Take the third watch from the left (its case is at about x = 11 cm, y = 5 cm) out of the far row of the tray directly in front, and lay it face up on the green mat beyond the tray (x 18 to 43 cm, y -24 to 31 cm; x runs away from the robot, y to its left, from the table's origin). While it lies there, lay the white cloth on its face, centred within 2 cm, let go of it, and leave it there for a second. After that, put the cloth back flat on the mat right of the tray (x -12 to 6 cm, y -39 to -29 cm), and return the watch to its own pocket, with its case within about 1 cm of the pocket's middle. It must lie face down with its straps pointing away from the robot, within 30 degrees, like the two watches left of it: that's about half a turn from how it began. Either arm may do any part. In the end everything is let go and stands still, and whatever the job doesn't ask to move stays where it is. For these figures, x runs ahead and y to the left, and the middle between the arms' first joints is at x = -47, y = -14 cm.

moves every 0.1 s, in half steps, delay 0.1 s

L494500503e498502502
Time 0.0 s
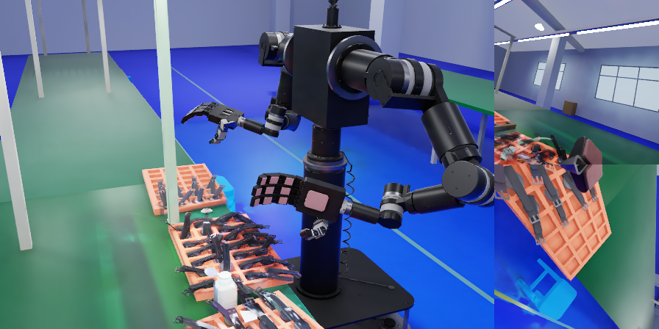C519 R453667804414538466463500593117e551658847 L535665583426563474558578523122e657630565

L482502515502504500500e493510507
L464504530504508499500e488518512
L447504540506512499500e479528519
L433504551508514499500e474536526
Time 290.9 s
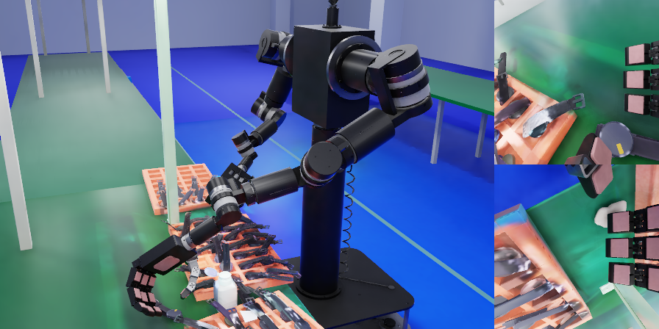C519 R475726736527576441410498457045e532657856 L445716558508598520575481563070e550629597

R495502497
R496502499
R496502499
R496502499
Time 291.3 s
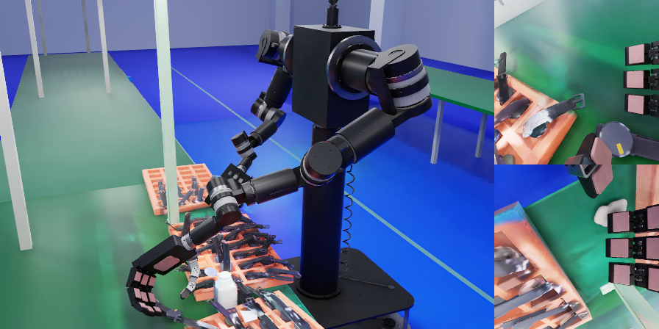C519 R474726736527576441410498457045e532657855 L445716558508598520575481563070e549629597

R496502499
R496502499
R498504498
hold
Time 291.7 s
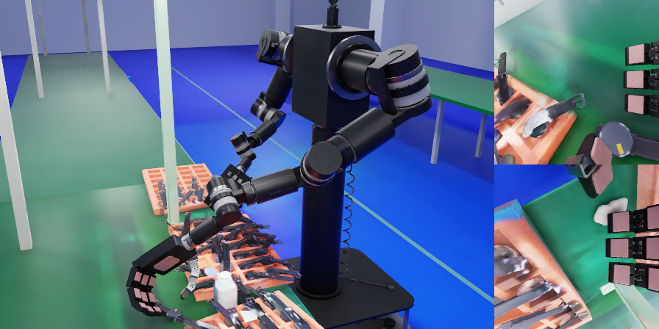C519 R474727736526576441410498457045e531657854 L445716558508598520575481563070e549629597

R498502500
R498504500
R500504500
hold
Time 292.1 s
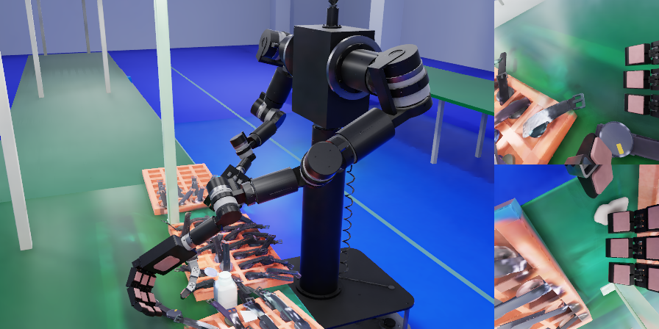C519 R473727736526576441410498457045e532657854 L445716558508598520575481563070e549629597

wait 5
R498500502
hold
R496500503
R495500505
R495500505
R497500505
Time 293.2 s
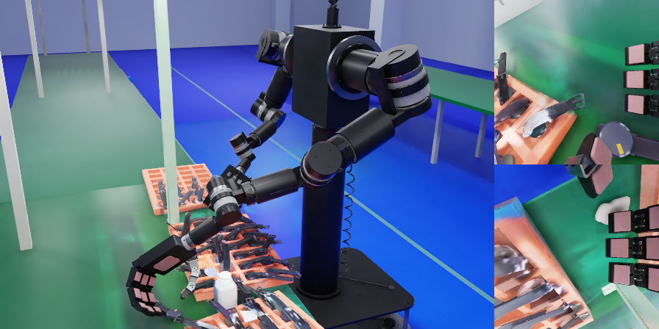C519 R473728736527576441410498457045e531657854 L445716558508598520575481563070e549629597

R497500505
R496500503
R496500503
R497500505
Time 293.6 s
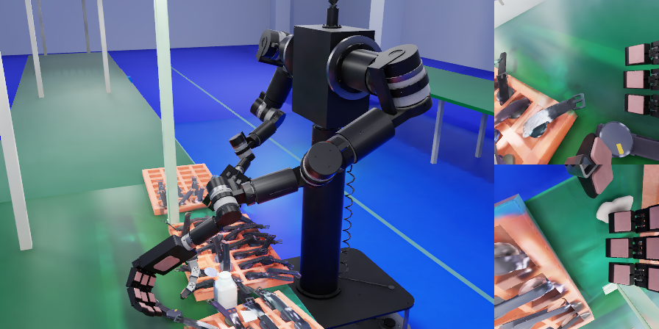C519 R472728737527576441410498457045e531657855 L444716558508598520575481563070e549629597

R497500505
R494500503
R494500503
R497500505
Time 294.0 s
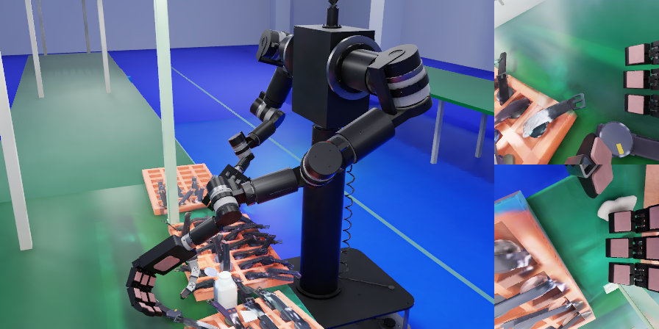C519 R471728738527576441410498457045e531657855 L444716558508598520575481563070e549629597

R497500505
R496500503
R496500503
R497498505
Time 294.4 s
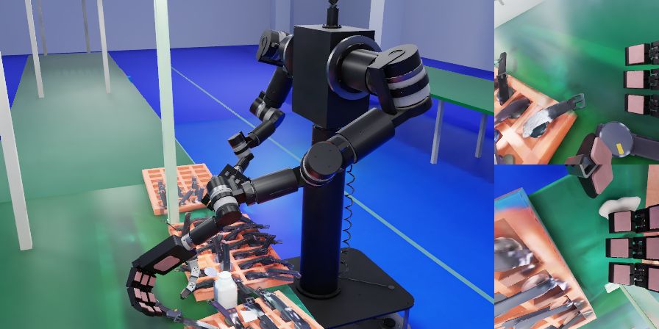C519 R471728738527576441410498457045e530657855 L444716558508598520575481563070e549629597

R497498505
R496500503
R496500503
R495500505
